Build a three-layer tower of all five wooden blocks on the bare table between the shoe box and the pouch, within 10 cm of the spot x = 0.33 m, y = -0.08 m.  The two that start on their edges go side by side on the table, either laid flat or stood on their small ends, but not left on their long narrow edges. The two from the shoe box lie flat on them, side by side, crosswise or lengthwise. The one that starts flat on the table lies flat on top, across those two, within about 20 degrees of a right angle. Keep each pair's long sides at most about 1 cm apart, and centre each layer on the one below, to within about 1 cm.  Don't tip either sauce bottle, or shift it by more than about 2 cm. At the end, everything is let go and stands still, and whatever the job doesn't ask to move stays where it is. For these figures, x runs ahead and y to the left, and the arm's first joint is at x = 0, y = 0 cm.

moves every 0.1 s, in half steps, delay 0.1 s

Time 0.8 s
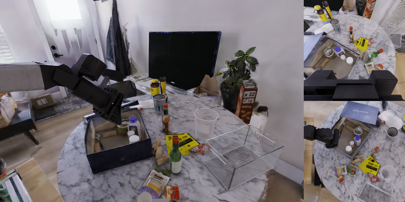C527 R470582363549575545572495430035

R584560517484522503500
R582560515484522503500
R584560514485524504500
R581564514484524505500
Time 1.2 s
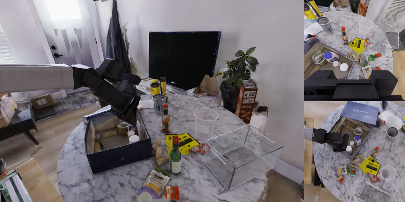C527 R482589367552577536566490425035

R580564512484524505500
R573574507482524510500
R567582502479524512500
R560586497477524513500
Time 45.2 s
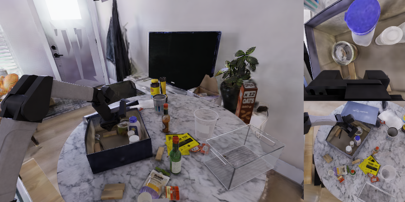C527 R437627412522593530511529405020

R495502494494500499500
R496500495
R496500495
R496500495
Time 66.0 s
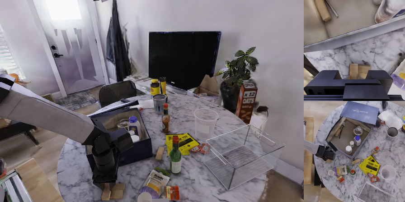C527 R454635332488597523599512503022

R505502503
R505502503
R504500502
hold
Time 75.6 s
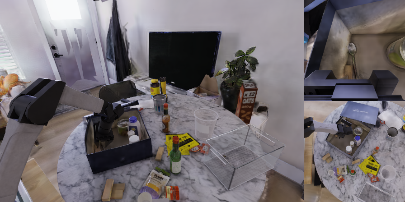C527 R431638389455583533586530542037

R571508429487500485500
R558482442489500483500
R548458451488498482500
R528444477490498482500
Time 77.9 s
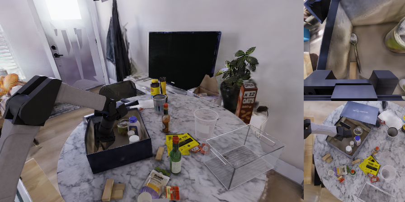C527 R432634377455586523585534540037

R534454516533506486500
R534454511533508486500
R533460509528508487500
R530466509525506487500
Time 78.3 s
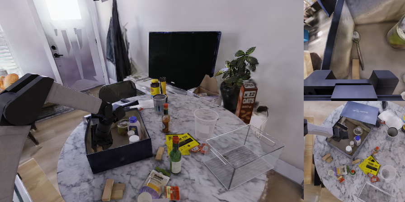C527 R434632376458585532587528540037

R526468507524506488500
R525468503524506488500
R527466504524506488500
R527466511521504488500
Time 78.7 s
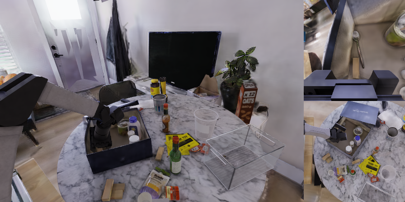C527 R433632374460584536588525540037

R527466517518502490500
R526468520515502490500
R524468517514502491500
R524468514514502491500
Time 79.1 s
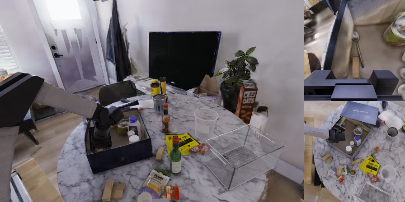C527 R434632374461584538588523541037

R521470514512502493500
R515478509509502495500
R507492505
hold
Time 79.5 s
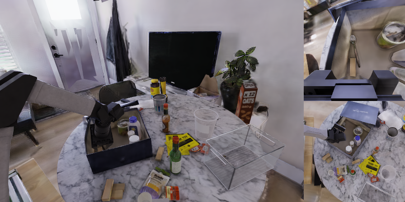C527 R437628376464582544590518541037

hold
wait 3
R493520495500498500500
R491532492501498502500
R490538490
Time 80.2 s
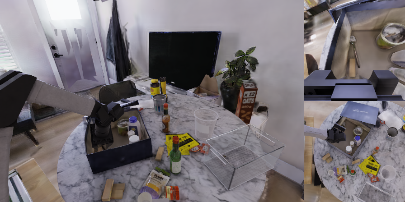C527 R437629376464582545590517541037

R487540490500498503500
R491538495
R491540495501498502500
R489540493
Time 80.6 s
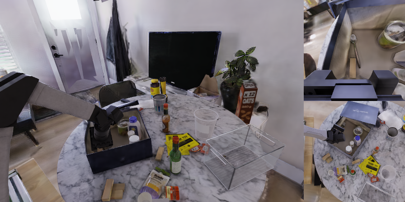C527 R436631376464581546589516542037

R488538492
R486538493
R486540493495500504500
R484546493494500505500
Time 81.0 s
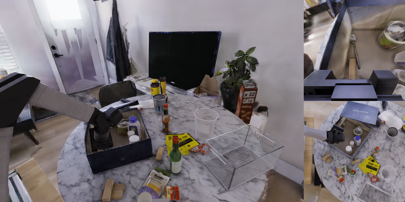C527 R436633376465580548589513543037

R484544490492500506500
R484538490492500506500
R484532487492500506500
R484530487492500506500
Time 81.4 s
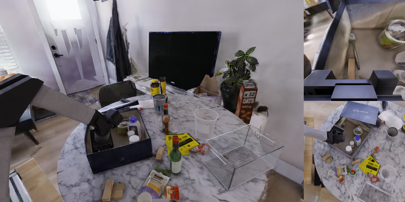C527 R436635376465580548589513543037

R484530487491500508500
R483530486491500508500
R486526486492500506500
R490516490494500505500
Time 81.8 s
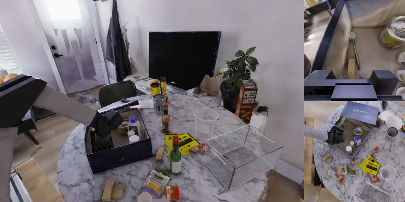C527 R435637375463580547589516542037

R496508495
hold
hold
R500496503
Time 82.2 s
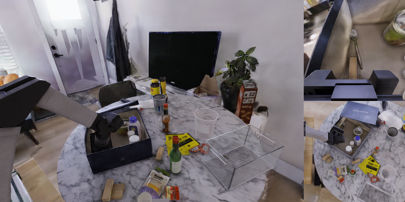C527 R434639374462581545589518542037

R500496503
R500496503
R500496503
R500496503
R500496503
R500496503
R501496502
R501496502
R501496502
R501496502
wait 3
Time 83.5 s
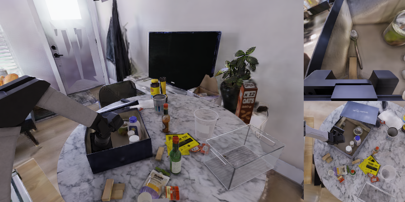C527 R435639374462581545589518542037

R500498500502500499463
R501498502502500499463
R501498502502500499476
R501496502500500497478
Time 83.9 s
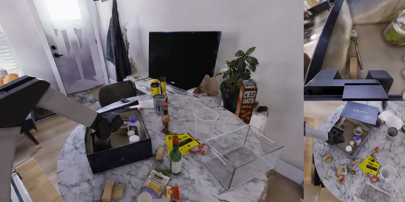C527 R434639374462581545589518542023

R504484502500500497478
R508470504500500497478
R508472504
R508474504
R506480501
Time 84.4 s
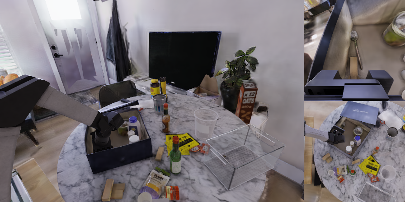C527 R435637375462581544589519542023

R506482501
R507482502
R507482502
R508484504
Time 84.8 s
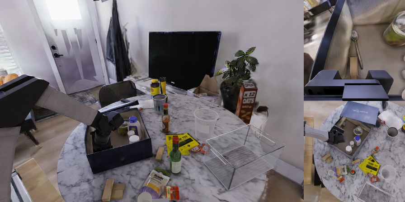C527 R434636375461581544589519542023

R507488502
R506496501
hold
hold
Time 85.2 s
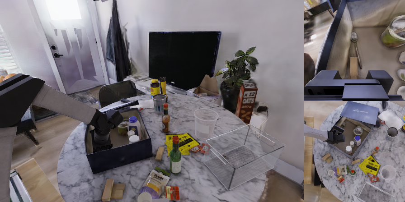C527 R435635375463581545589518542023

hold
hold
R508478506
R512456511
R522424505501504502490
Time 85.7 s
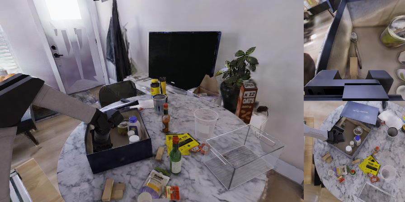C527 R436633376463581545589518542023

R525404493501508504490
R527390467500512510490
R531386446499516514490
R532398422496520521490
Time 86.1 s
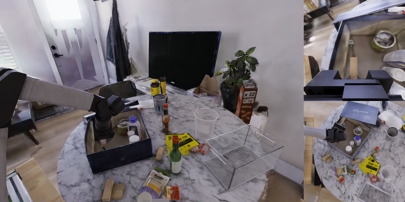C527 R442615376467580549592515537023

R526408409496520524490
R520438404495518525490
R515464405496514524490
R513480415498512523490
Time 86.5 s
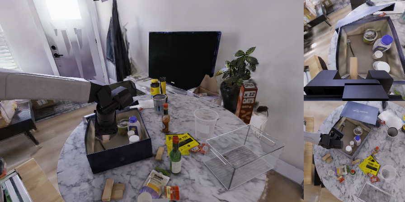C527 R450603362468579552594522525023

R514494419501510523490
R518500421502510519490
R520504424504510517490
R521520428504510517490
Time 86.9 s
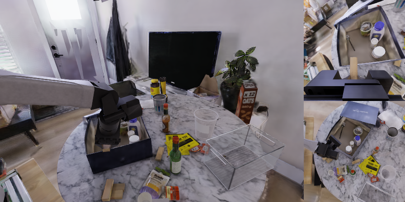C527 R456602348467578553594529516023

R521536431502508519490
R521550437502508519490
R517572442499508521490
R515586449499508524490
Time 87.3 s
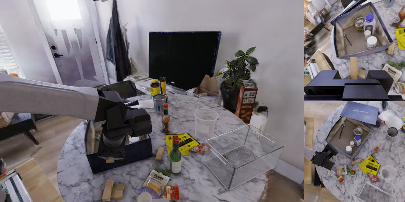C527 R462605337469577556595531509023

R509592454497508525490
R503594459498506523490
R498588466498506520490
R498580473499504514490
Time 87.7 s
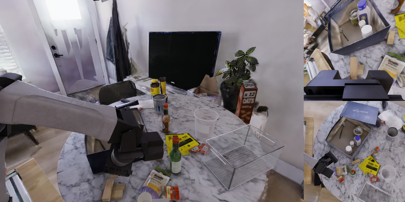C527 R465614331465575555592540504023

R502574477499504511490
R500562484499502508490
R494560487499502508490
R491558489501502507490
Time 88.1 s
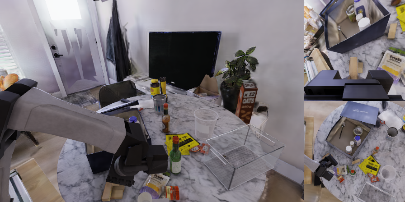C527 R466619329465575556591541503023

R487558487499502508490
R488560489499502508490
R488558489499502508490
R488558489499502508490
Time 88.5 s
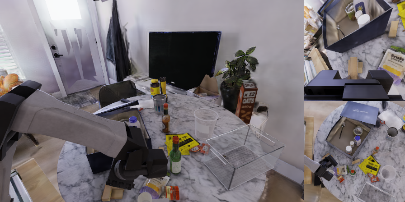C527 R465622328464575556591542503023

R488556489499502508490
R488550489499502508490
R490546490499502506490
R490542490499502506490
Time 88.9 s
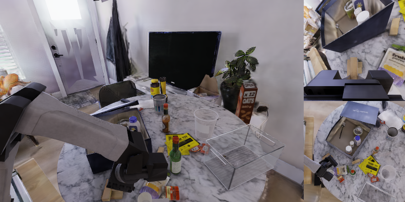C527 R465624328464575556591542503023

R488540492499500506490
R490536490501502507490
R490536490499502508490
R489530493499502508490
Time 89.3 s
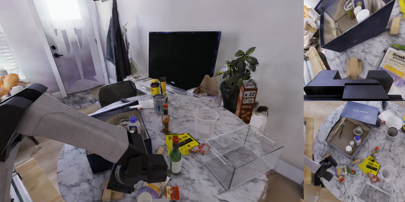C527 R465627327463574556590543502023

R493520498
R498506501
hold
hold
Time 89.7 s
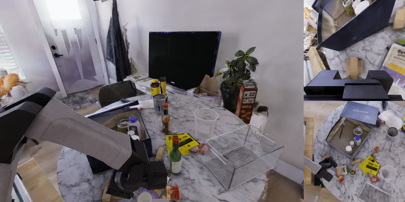C527 R464629327462574556589545502023

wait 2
R498506501
R497512503
R494518502
R491522502
R488520502
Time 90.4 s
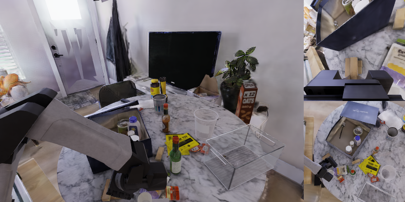C527 R463631327462574556589545502023

R490516503
R490512503
R494508505
R497504505
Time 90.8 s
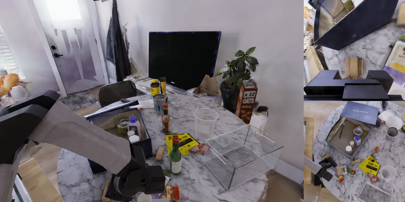C527 R462633326462574556589545502023

R498500504
R498500504
R495500504
R495500504
hold
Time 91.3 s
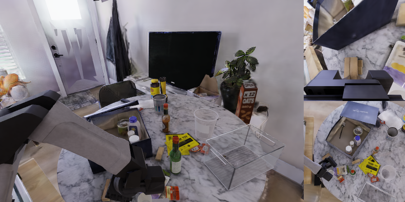C527 R462634326462574556590544502023

hold
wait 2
R501498502500500500515
R500498500500500500515
R500498500500500500515
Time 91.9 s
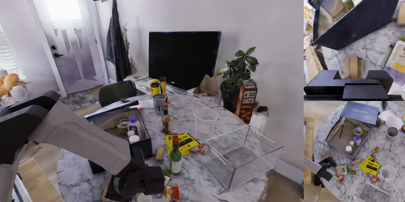C527 R462634326462574556590545502038

hold
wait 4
R504484499
R507468499
R522450511503504495500
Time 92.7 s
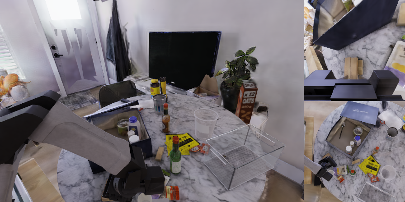C527 R462634326462574556589545502038

R537432524506508492500
R558440546513514481500
R569448562518518475500
R566462565517518473500
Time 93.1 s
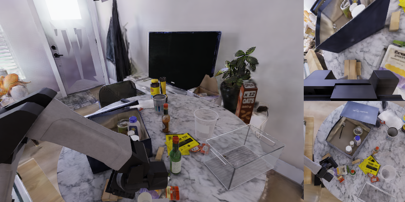C527 R466629330467573560590543497038

R574474574519518469500
R583478582522520464500
R581480581524520463500
R581478583524522463500
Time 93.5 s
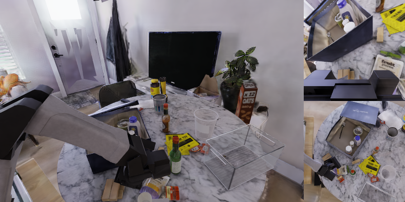C527 R475629339481571568594534491038

R581478586524522463500
R582476585522520461500
R584472587524520460500
R583472582522520461500
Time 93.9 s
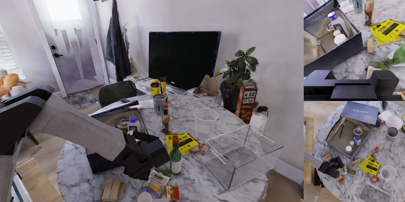C527 R483631350497566575596522485038

R579476575519520464500
R568482558513516469500
R558492546510514474500
R546504534506514479500
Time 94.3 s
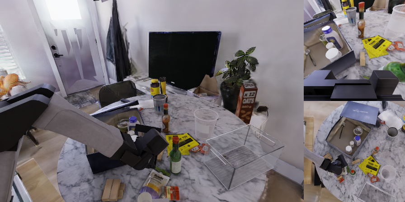C527 R492627360511558581597510480038

R538514528503512485500
R530516524501510489500
R525514521500508490500
R524510519500508490500
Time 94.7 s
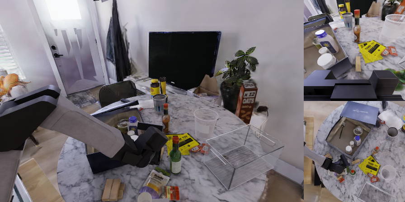C527 R496628364517555582597506476038

R525508518500508490500
R525510518500508490500
R522510518501506492500
R520508515499506493500
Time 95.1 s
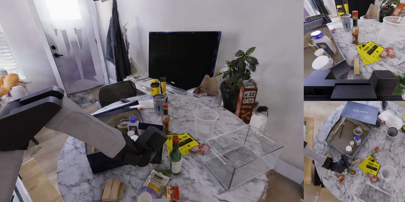C527 R498628366520553582597503474038

R517504512499504493500
R515502509498504494500
R512502508498504494500
R512504508498502494500
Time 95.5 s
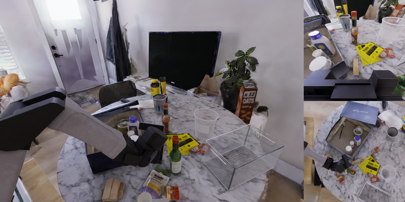C527 R499629366521552582596503473038

R512504508498502494500
R508504506
R508500504
R510496502
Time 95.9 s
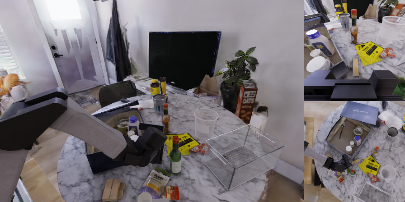C527 R499630367522553582596502473038

R510494502
R507494502
R504496502
hold
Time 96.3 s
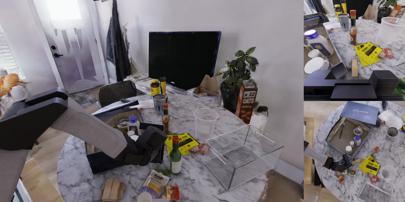C527 R500629367523553582596500472038

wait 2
R505516506
R509528514
R509532514
R505530512
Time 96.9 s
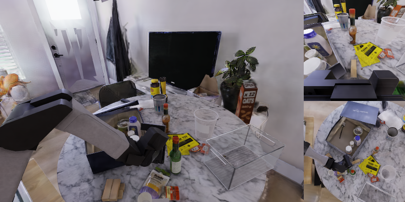C527 R501633368523553582596500473038

R505522512
R509516511
R509514511
R505510506502502499500
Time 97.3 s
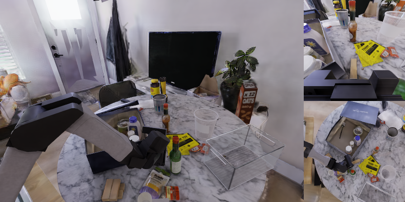C527 R502637369523553582596500473038

R501510504
R500512503
R497518503
R496518501
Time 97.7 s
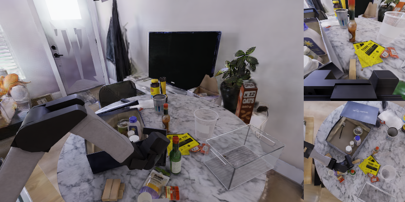C527 R503638370524552582596499473038

R493514501
R494508499
R496504501
R493506501
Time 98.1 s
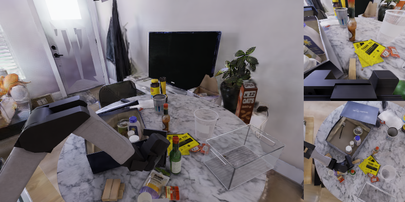C527 R503639370524552582596499473038

R493506501
R494506499
R493506498
R495506497
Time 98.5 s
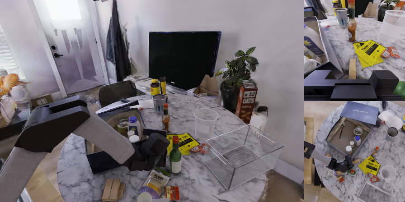C527 R503639370524552582596499472038

R495506497
R495506497
R495506497
R495506497
R495506497
R495506497
R496504498
hold
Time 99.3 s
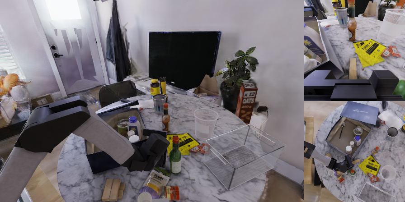C527 R502640370524552582596500472038

hold
hold
R500500500500500500463
R500498500498500501463
R500498500498500501476
